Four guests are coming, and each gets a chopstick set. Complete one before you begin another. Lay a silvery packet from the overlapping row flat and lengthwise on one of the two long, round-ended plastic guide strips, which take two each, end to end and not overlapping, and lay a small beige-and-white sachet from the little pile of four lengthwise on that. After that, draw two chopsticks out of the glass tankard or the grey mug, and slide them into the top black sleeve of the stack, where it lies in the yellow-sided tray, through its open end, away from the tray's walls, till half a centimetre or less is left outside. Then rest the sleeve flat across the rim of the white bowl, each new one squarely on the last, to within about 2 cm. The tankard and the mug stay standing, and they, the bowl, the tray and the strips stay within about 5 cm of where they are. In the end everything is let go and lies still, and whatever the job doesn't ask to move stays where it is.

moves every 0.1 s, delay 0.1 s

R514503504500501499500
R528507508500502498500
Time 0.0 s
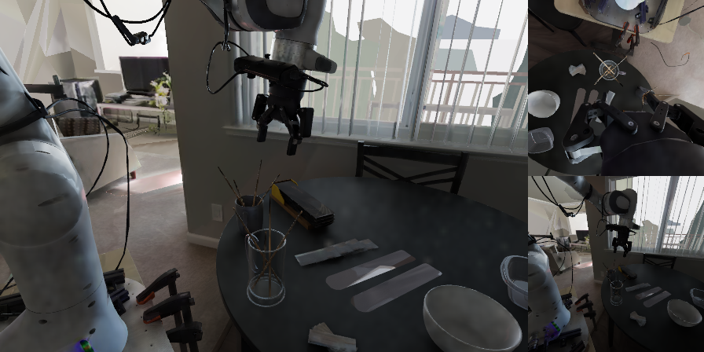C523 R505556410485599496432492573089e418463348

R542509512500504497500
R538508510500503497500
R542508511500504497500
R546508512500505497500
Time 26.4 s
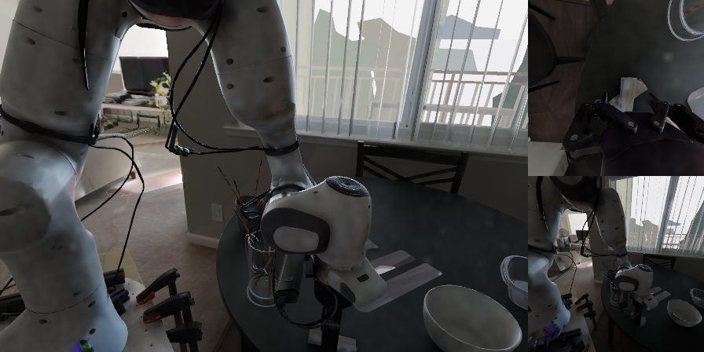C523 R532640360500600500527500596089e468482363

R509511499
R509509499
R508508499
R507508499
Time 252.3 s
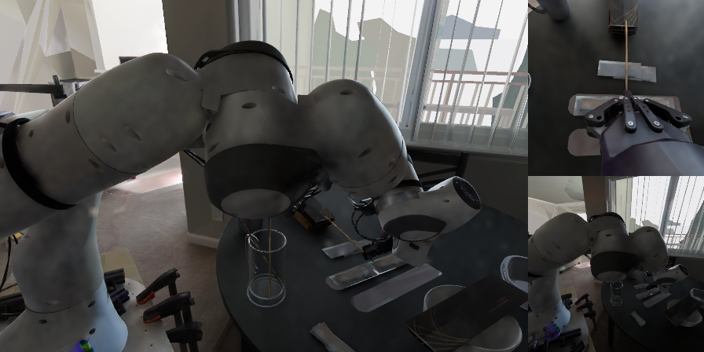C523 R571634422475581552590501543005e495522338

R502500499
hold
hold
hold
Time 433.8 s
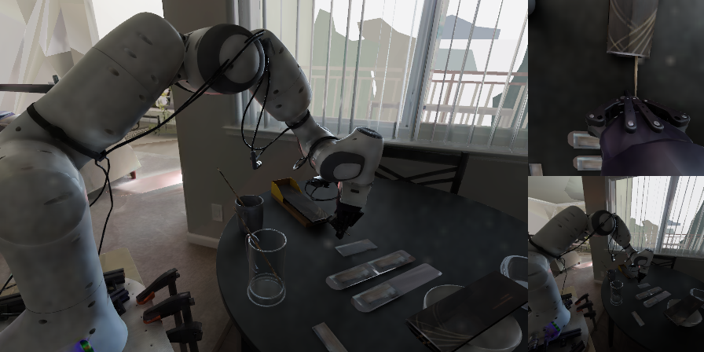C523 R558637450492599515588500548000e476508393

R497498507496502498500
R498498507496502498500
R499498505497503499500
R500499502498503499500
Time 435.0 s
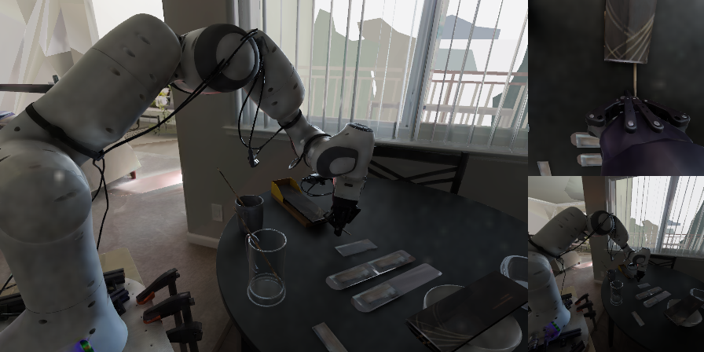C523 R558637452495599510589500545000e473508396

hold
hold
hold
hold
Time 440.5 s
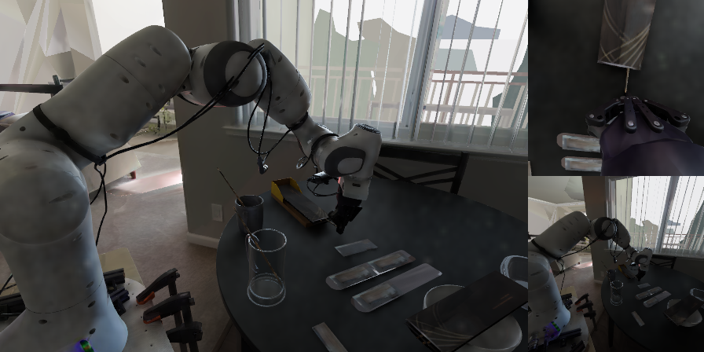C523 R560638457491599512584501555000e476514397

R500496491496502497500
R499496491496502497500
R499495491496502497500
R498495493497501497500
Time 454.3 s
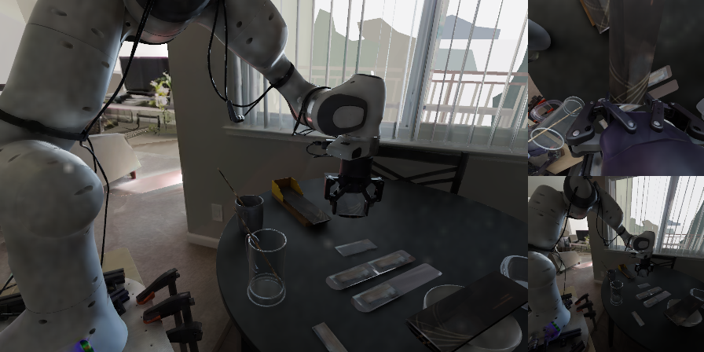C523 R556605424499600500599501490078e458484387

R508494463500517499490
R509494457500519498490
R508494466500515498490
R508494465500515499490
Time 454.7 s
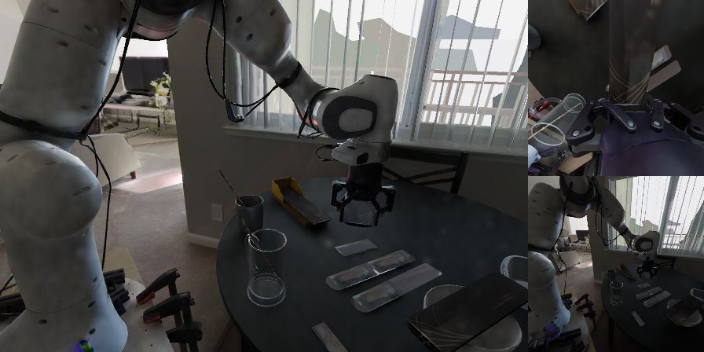C523 R559604413499600500597501476078e458483384

R508493463500516499490
R510493458500519499490
R509494466500515499490
R509494465500515499490
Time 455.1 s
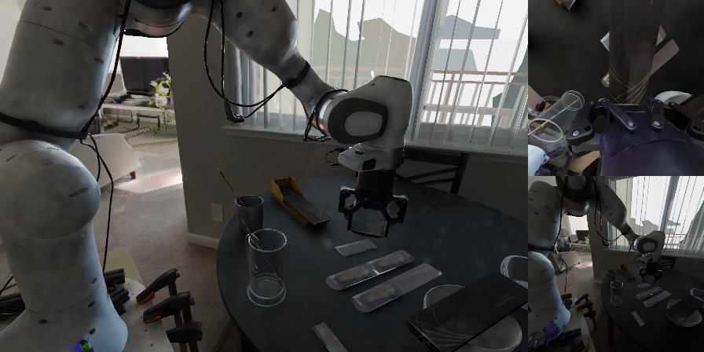C523 R561604402499600500593501463078e458481381

R509494463500516499490
R510494457500519498490
R509494467500515498490
R510493465500515498490
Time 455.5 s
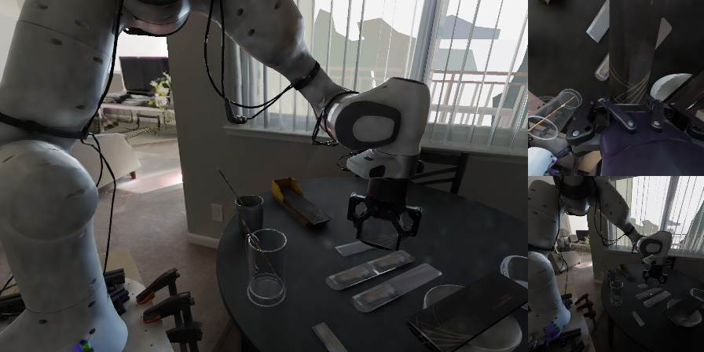C523 R563604390499600500587501451078e459481379

R510493463500516499490
R512494458500519499490
R510494466500515499490
R510495464500515499490
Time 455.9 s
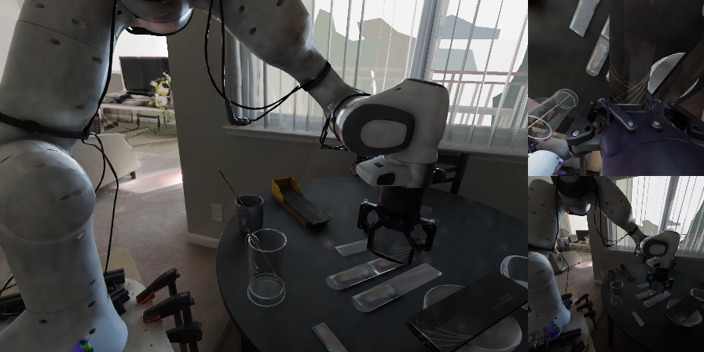C523 R565603379499600500579501439078e461480376

R510496463500516499490
R511497457499519499490
R510497466499515500490
R512499464499515500490
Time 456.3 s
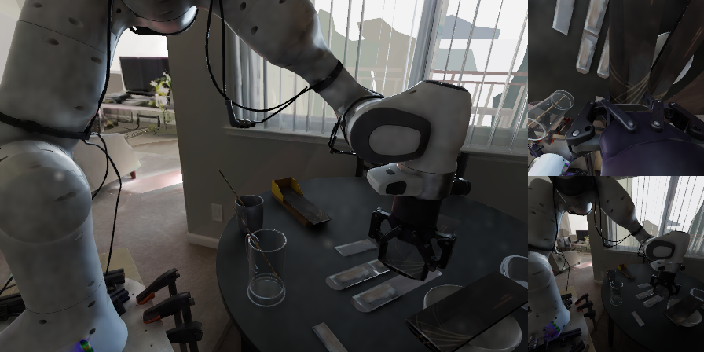C523 R567602368500600501570501429078e462480373

R513501462499516500490
R514503456498519500490
R514502464498515500490
R515508468498514500490
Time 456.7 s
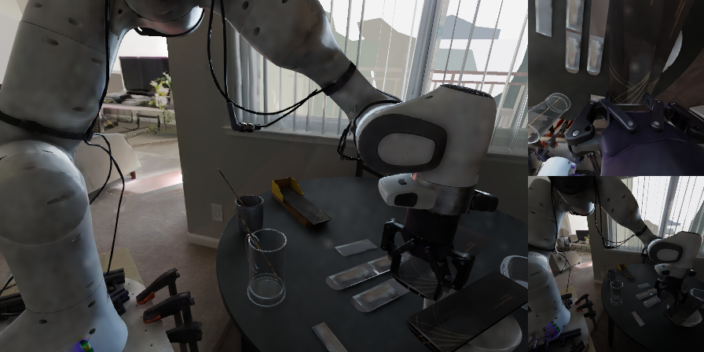C523 R568603357500600502559501419078e464481371

R516513475498512500490
R516516477498512500490
R517516478497510500490
R517512483497508500490
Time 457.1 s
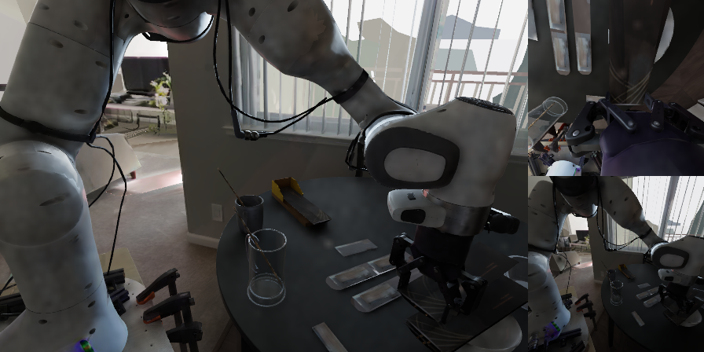C523 R569607350500600502550502414078e467483370

R517511489497506499490
R516510494498504499490
R515510497498503499490
R515510497498503499490
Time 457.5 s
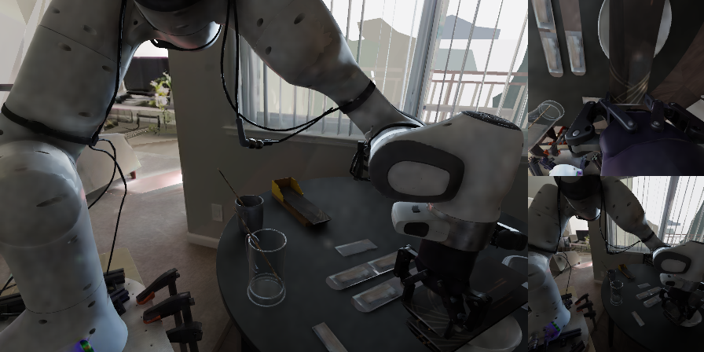C523 R569610347499600502547502412078e469485371

R515510497498502498490
R515510497498502498490
R514509497498502498490
R514506497
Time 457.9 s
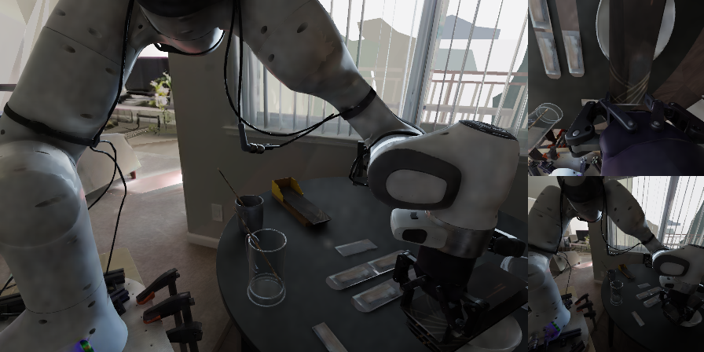C523 R569613347499600501546502411078e471487372

R514503496
R513501497
R514500497
R514499497
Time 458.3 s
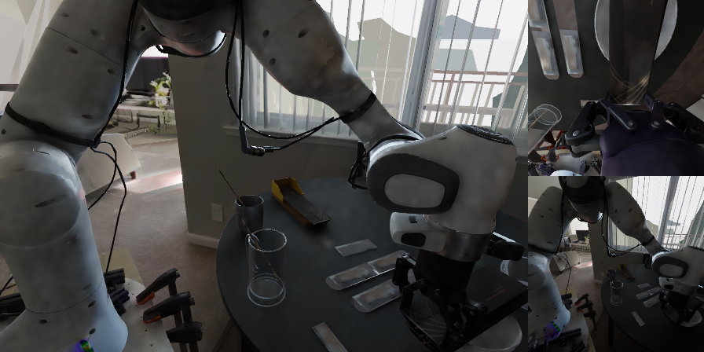C523 R569615347499600501546501411078e472487372

R513499497
R512500497
R508501498
R505501499
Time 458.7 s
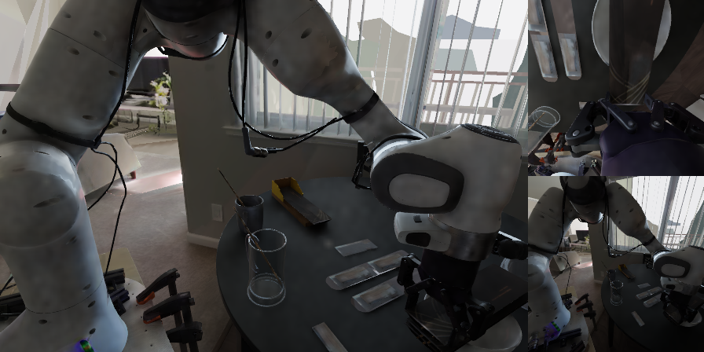C523 R572614347501600500545500411078e472488372

hold
hold
hold
R498499501
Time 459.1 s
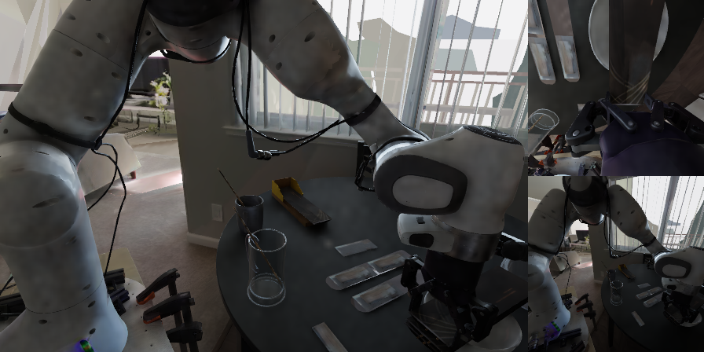C523 R573615347501600500545499411078e473489372

R498499501
R498499501
R498499501
R498499501
R498499501
R498499501
R498499501
R498499501
R498499501
R498499501
R498499501
R498499501
R498499501500500501514
R498498500500500501512
R498498500500500501511
R498498500500500501506
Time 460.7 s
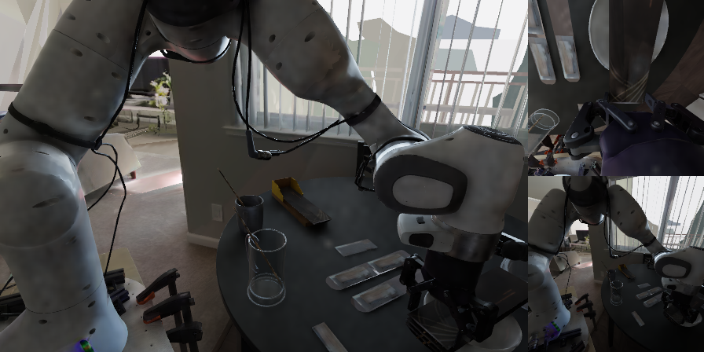C523 R573615347501600500545499411086e473489372

R498488500
R499479499
R499473504499492500500
R499470509499484500500
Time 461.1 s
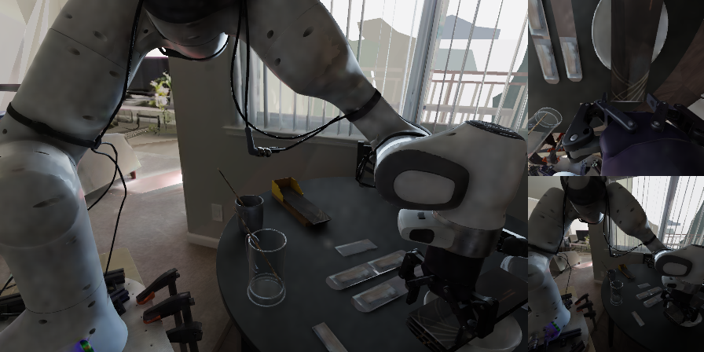C523 R573612347500600501545501411089e472488372

R499476517499477500500
R498484523499473500500
R497492526498471500500
R496498528498470501500
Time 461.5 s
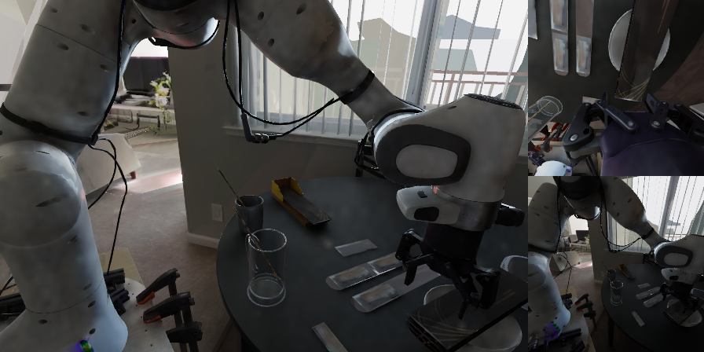C523 R573605353501600502561501421089e468484371

R496501528498469501500
R497502528498469500500
R498502527498470500500
R499502526498470500500
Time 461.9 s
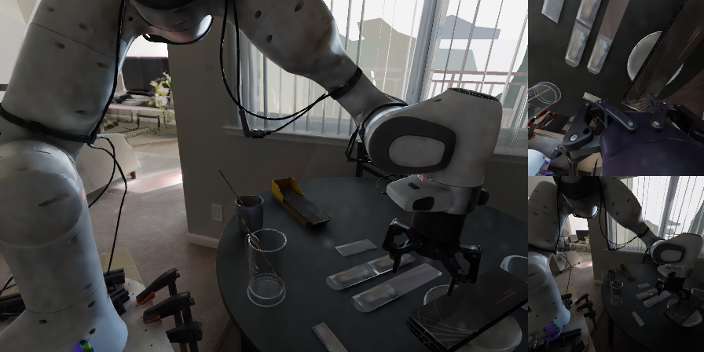C523 R572604363500600501580501441089e467483372

R500503526498470499500
R502504526498470499500
R503505526498469499500
R505505526498469498500
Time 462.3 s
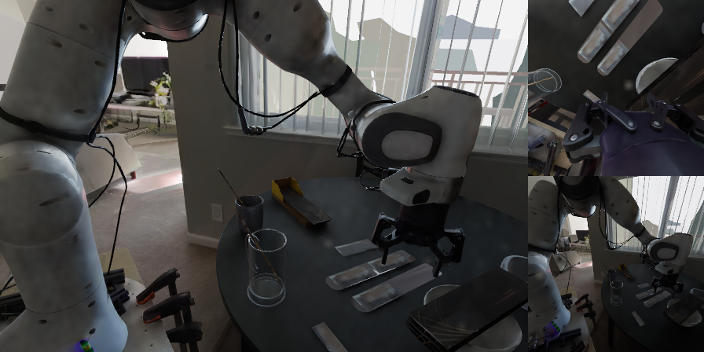C523 R571605373499600502594502465089e466483373

R506506526498469498500
R507507526498470498500
R507508526498470498500
R508509525498470498500
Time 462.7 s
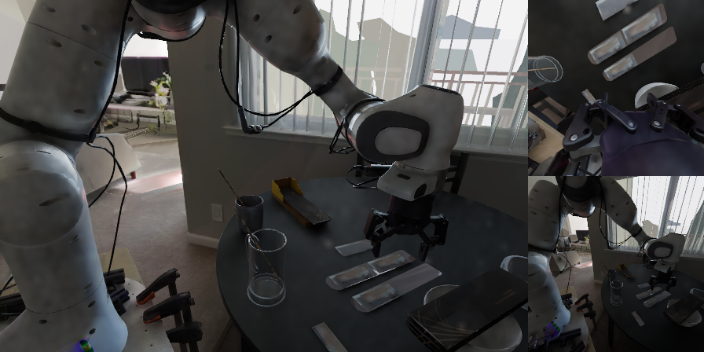C523 R570605382498600502600502492089e466483374

R509511525498470498500
R510512524498470498500
R511514524498470498500
R512516524498470498500
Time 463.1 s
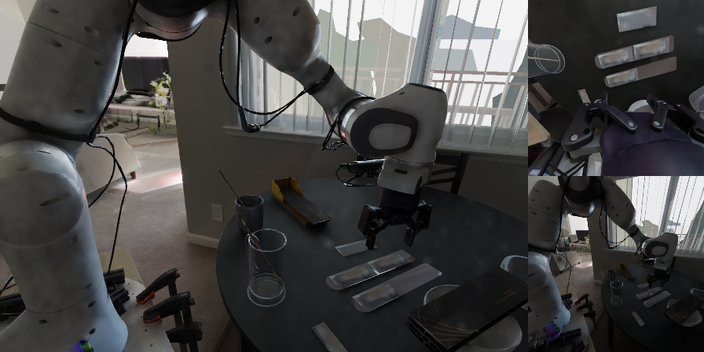C523 R568606392498600502598501520089e465484375

R512518523498470498500
R513520523498470497500
R513521523498469497500
R513521524498469498500
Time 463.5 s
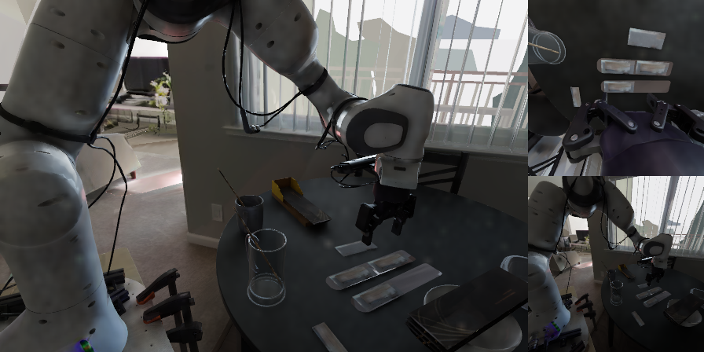C523 R568607401498600502589500546089e466485377

R513522524498470498500
R514522525498470498500
R514523525498470498500
R514524525498470498500
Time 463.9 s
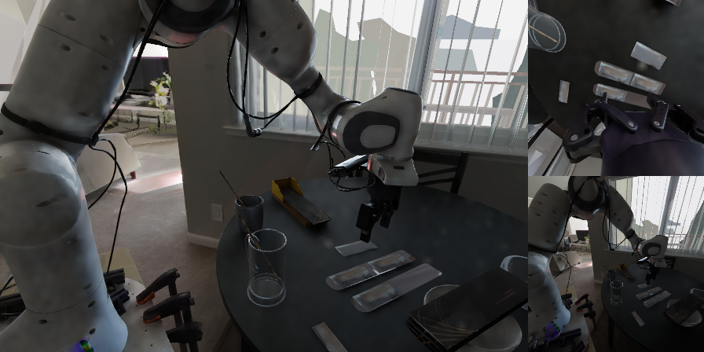C523 R567610410499600501572500569089e468487379

R514524525498470498500
R514525525498470498500
R514526525499470498500
R513526525499470498500
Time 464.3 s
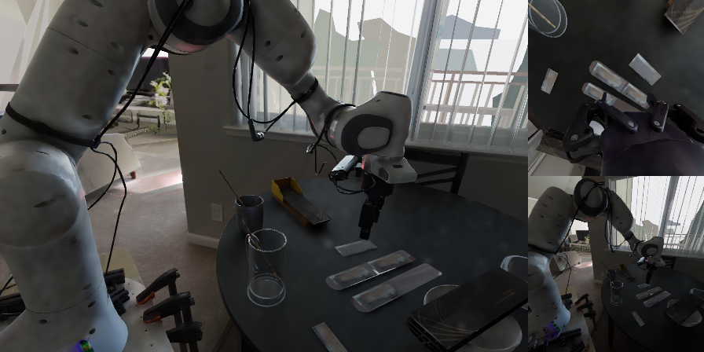C523 R567613418499600501550500587089e470490381

R513527525499470498500
R513527525499470498500
R514528525499470498500
R514529526499470498500
